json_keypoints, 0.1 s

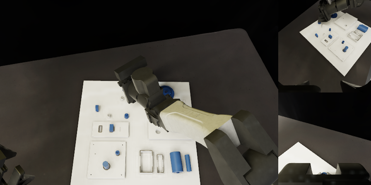R 521 -50 34, 82 31 -48, 36 -93 1, 12. L 298 252 170, 38 -62 -69, -86 -52 0, 74. Camera 141 20 744, 44 -14 -89, -25 -97 3
{"right": {"points": [422.7, -87.6, 92.1, 514.8, -34.7, 33.9, 526.5, -65.0, 34.1]}, "left": {"points": [253.2, 327.1, 251.8, 258.0, 227.9, 169.8, 338.4, 276.6, 169.4]}}

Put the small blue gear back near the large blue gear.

{"right": {"points": [414.3, -96.9, 145.7, 511.0, -50.1, 91.3, 518.0, -68.8, 91.3]}, "left": {"points": [253.3, 327.1, 252.0, 258.1, 227.9, 170.0, 338.5, 276.5, 169.7]}}
